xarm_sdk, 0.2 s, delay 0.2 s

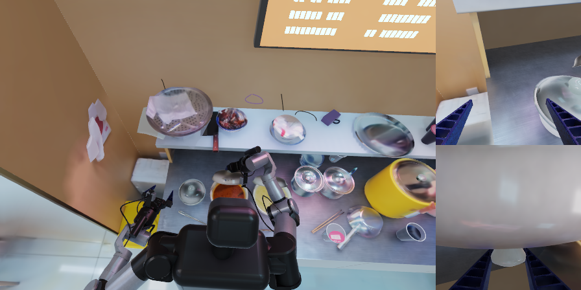R 504 -36 143, 17 44 -88, -35 86 37, 42. L 343 329 176, 94 -23 -27, -25 -97 -1, 103. Camera -96 19 1336, 54 2 -84, 5 -100 1
right.set_servo_cartesian([504.0, -35.6, 142.8, 157.5, 17.4, -165.1])
right.set_gripper_position(349)
left.set_servo_cartesian([342.8, 328.5, 176.1, -177.0, -74.5, -17.1])
left.set_gripper_position(850)

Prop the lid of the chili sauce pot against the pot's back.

right.set_servo_cartesian([509.9, -33.9, 131.5, 157.2, 13.8, -166.2])
right.set_gripper_position(0)
